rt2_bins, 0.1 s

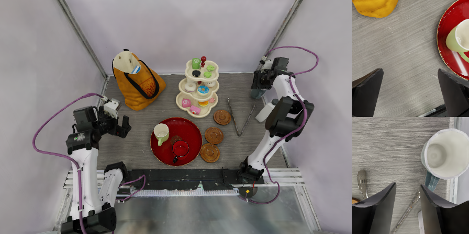R 485 -448 150, 64 -2 -76, -3 -100 -1, 36. L 216 288 220, 72 -32 -61, -42 -91 -1, 86. Camera -116 16 854, 50 2 -87, -1 -100 -2

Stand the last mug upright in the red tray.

0 129 126 127 128 128 129 148 128 128 128 128 128 128 0
